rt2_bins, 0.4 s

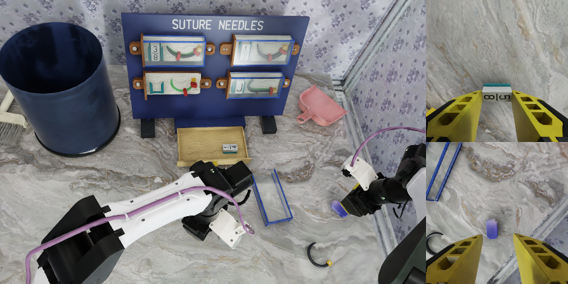R 304 -452 71, 27 19 -94, 65 -76 3, 46. L 251 -73 29, 1 -4 -100, -80 59 -3, 41. Camera -1 2 841, 51 -11 -85, -4 -99 11

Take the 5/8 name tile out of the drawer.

0 128 128 128 128 128 128 130 128 128 127 128 128 129 179
